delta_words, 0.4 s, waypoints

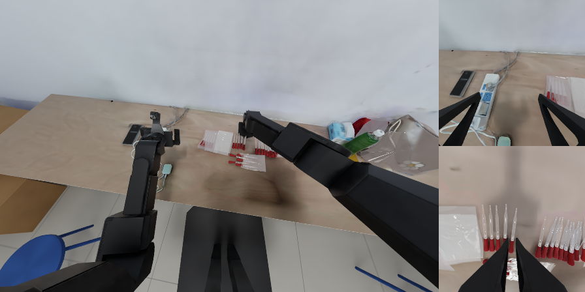R 147 591 401, 1 100 6, 99 0 -11, 12. L -247 446 335, -9 54 84, 99 13 2, 99. Base. Camera 643, -1 87 50, 100 1 0

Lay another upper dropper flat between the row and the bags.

R right 98 up 7 near 20 ccw 5 tipright 1 open 1 L right 0 tipaway 0 B500500504
